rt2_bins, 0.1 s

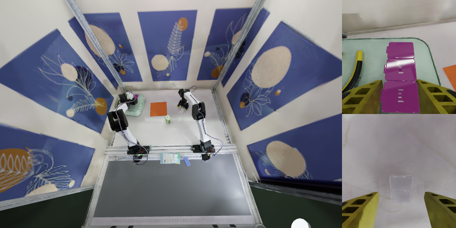R 437 -141 28, -7 4 -100, -46 -89 -1, 61. L 516 394 117, 79 -15 -59, -18 -98 1, 41. Camera -166 -16 942, 51 1 -86, -2 -100 -2

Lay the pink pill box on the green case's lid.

0 129 128 126 128 128 128 86 128 128 127 128 128 128 255
